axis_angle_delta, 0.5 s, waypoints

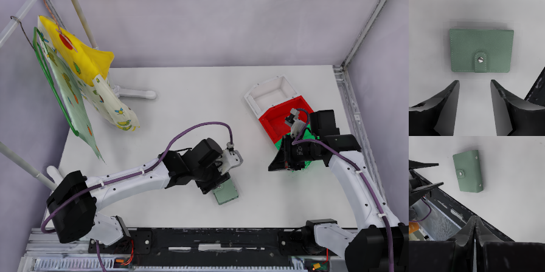R 202 -176 157, 23 66 -71, 16 -75 -64, 0. L 180 6 94, 23 -51 -83, -91 -41 0, 41. Camera -134 2 972, 48 3 -88, 1 -100 -3

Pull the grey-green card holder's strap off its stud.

right position: 0.0 0.0 0.0; rotation: 0.16 0.98 0.09 0.2
left position: -0.2 -1.4 -2.3; rotation: 0.16 0.01 -0.99 1.1; gripper: 3.6
